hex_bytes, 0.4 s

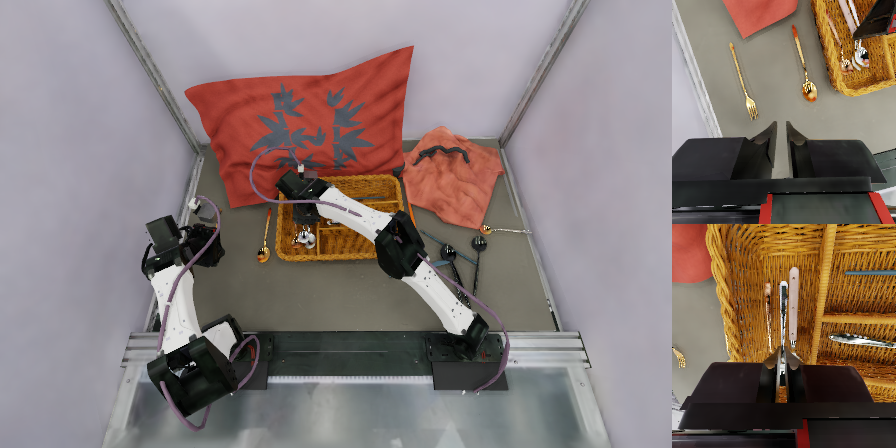R -136 908 541, -19 87 46, 98 18 6, 4. L -355 825 402, 19 71 68, 96 -1 -26, 15. Camera 963, -3 86 50, 100 4 0

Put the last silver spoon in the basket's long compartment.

8097FC7F78017F4807FFF800800800800800800D40
